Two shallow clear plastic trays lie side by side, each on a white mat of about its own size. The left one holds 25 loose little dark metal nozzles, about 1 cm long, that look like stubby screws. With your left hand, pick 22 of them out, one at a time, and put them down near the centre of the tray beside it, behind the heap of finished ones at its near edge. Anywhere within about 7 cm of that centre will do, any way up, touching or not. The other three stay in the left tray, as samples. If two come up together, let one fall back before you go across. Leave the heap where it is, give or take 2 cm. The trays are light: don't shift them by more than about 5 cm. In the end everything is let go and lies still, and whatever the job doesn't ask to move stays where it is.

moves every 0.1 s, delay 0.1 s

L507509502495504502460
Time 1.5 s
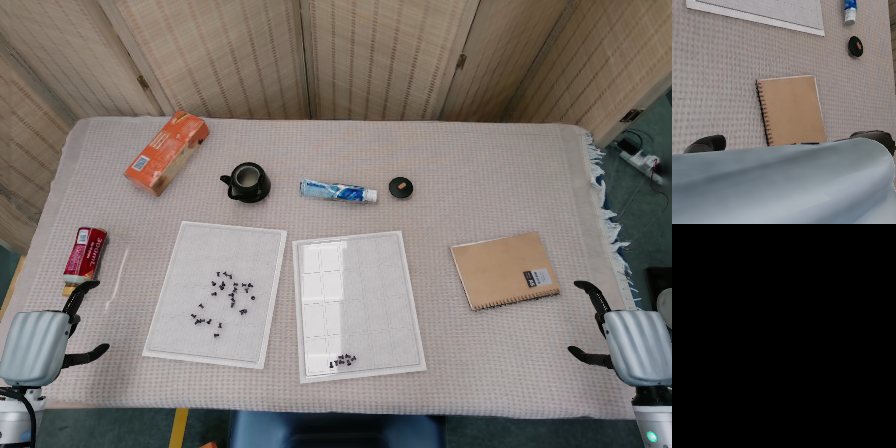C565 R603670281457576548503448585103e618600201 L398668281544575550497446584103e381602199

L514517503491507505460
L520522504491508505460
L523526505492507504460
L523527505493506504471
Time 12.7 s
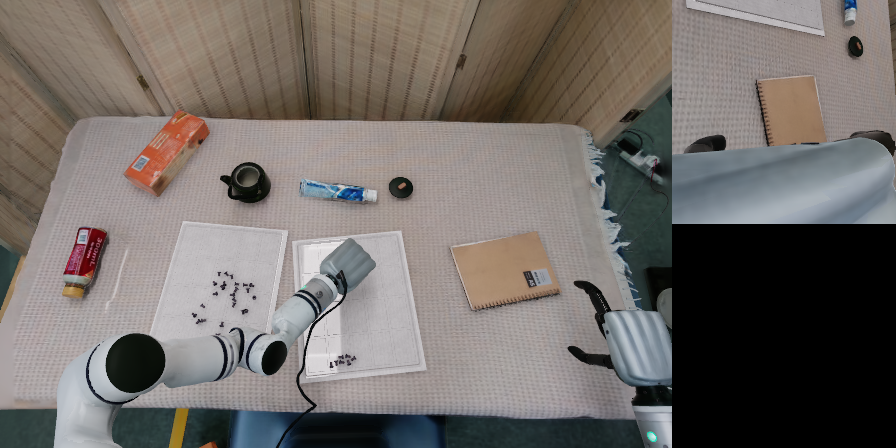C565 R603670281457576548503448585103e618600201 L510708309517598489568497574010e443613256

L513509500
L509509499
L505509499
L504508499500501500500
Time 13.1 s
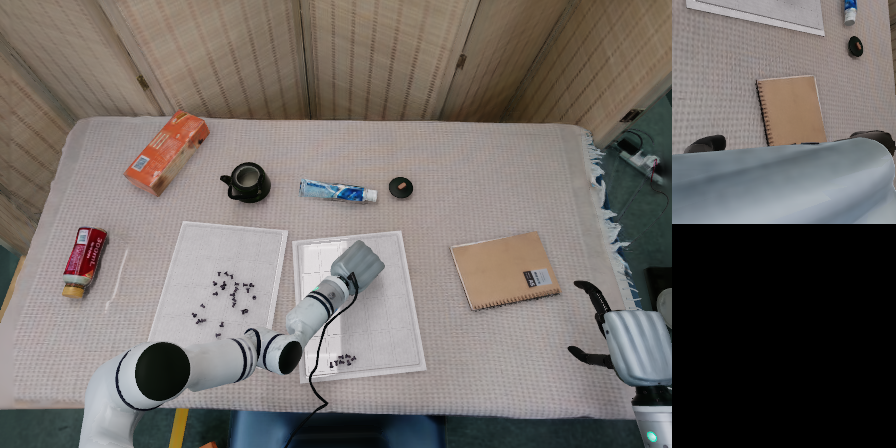C565 R603670281457576548503448585103e618600201 L514712310516598490568497574010e448617254

L504508499
L503508499
L503508498500500501500
L503507499
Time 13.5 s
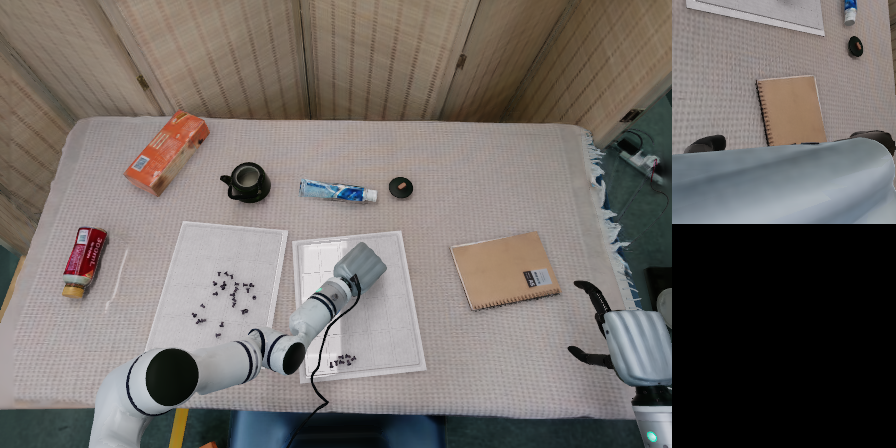C565 R603670281457576548503448585103e618600201 L515715310515598490568497573010e450620253

L503504499
L502501498
hold
hold
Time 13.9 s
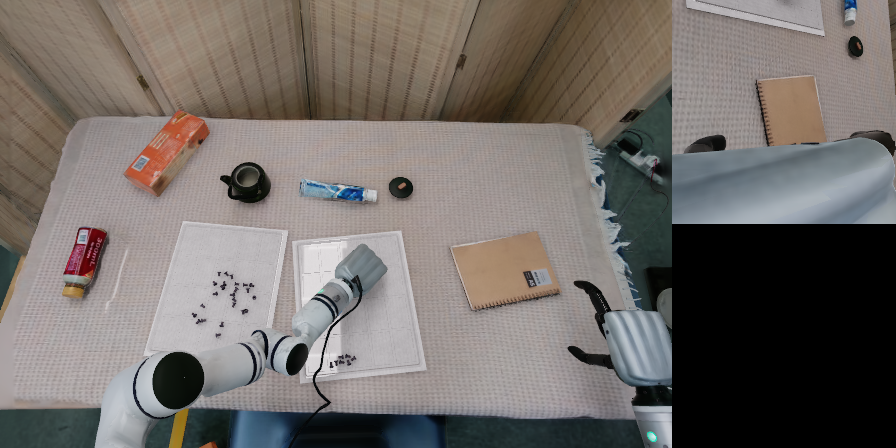C565 R603670281457576548503448585103e618600201 L515717310514598490568498573010e451621252

hold
hold
L500493500500502499516
L500487500500504499516
L488476499500504500507
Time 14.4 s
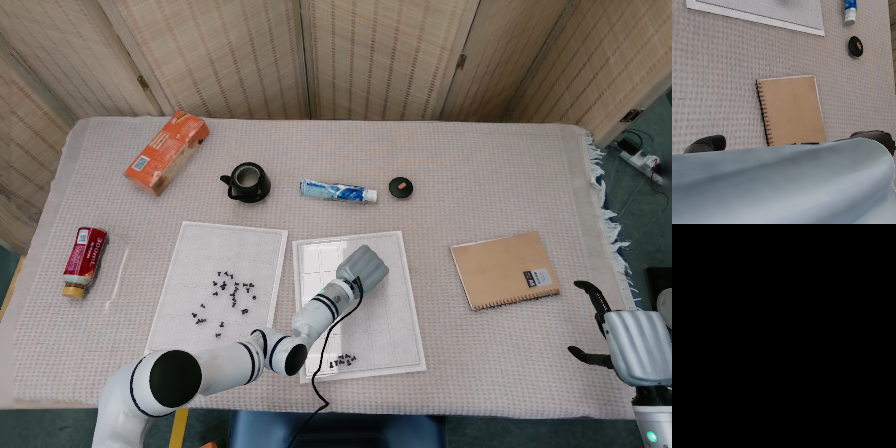C565 R603670281457576548503448585103e618600201 L516715309515598489570497571013e449619253

L478468495500504500500
L462466492500503500500
L453467489500503500500
L449468487500504500500
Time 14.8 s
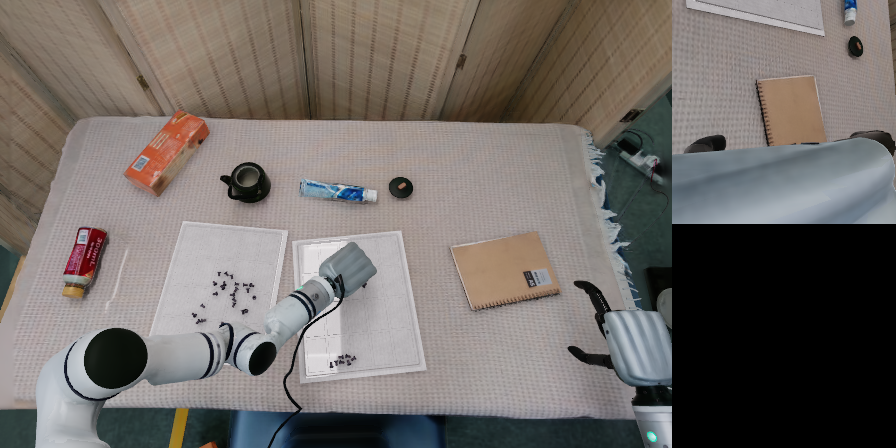C565 R603670281457576548503448585103e618600201 L506703305514598488575497567015e437607256

L449467487500504499500
L453481488499503500500
L459493490500502501500
L468499490500502501500
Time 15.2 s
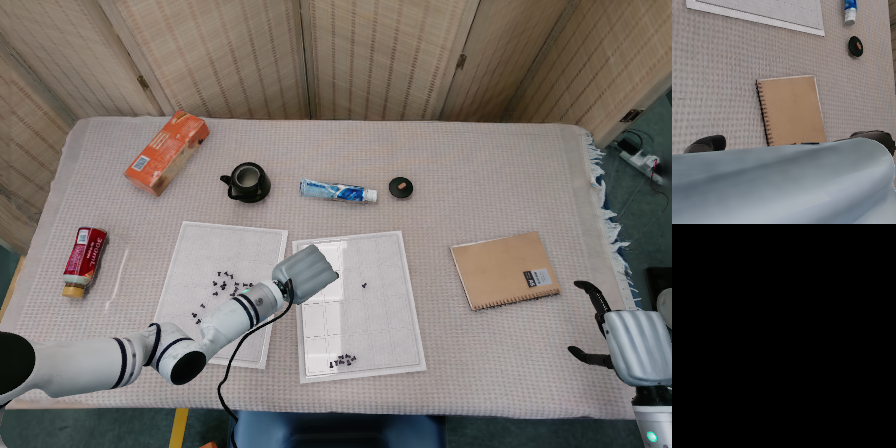C565 R603670281457576548503448585103e618600201 L487693299514598486578497562015e417596252

L468501490499502500500
L465502489499503500500
L466503492
L465505493501502501500
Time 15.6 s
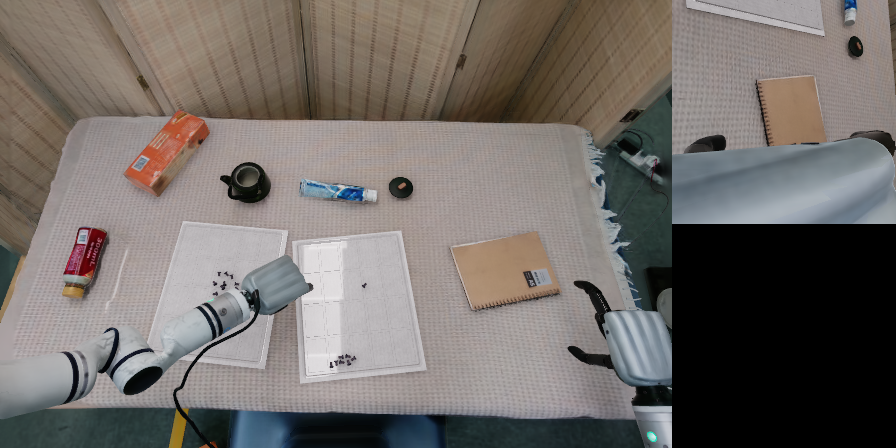C565 R603670281457576548503448585103e618600201 L475693294514598484581498559015e407595246

L465506490500503500500
L465507492501503501500
L467507492501503501500
L467509490500503501500
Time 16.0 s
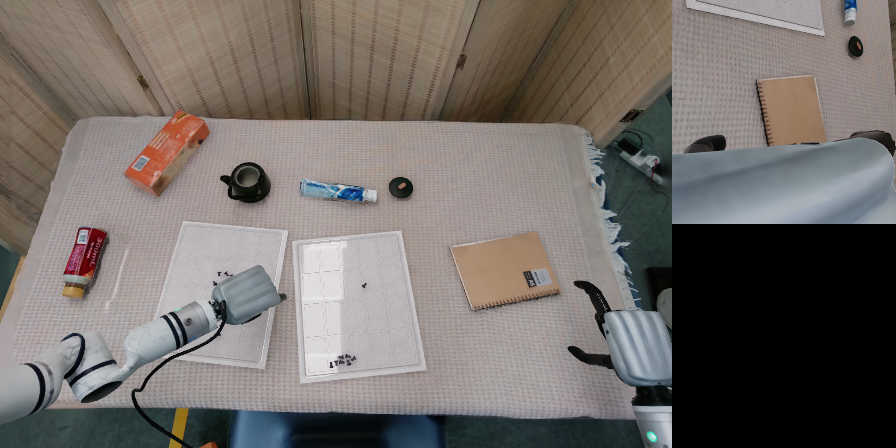C565 R603670281457576548503448585103e618600201 L462695290514598484583497555015e402594242

L468510491
L469512492500502500500
L469515490500503500500
L471516490500503500500
